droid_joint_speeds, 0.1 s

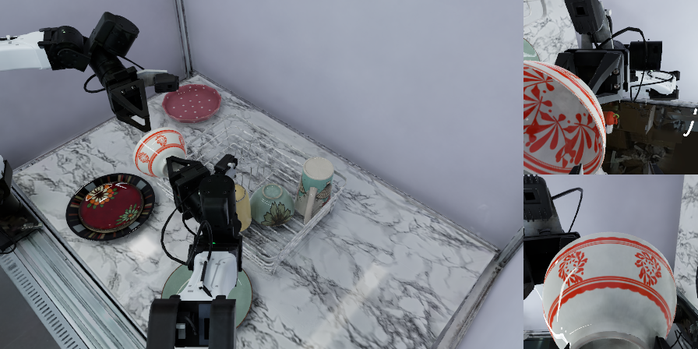R joints 42 90 49 40 -38 90, 262 -20 276, 17 99 -1, 0 -1 -100, 46. L joints -30 95 92 -37 65 -53, 270 69 347, -16 -95 -27, -7 -26 96, 42. Camera -30 -529 865, 50 46 -73, 68 -73 0

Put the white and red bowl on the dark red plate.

[0.00, 0.00, 0.00, 0.00, 0.00, 0.00, 1.00, -0.12, 0.03, -0.02, 0.19, -0.15, -0.16, 0.55]
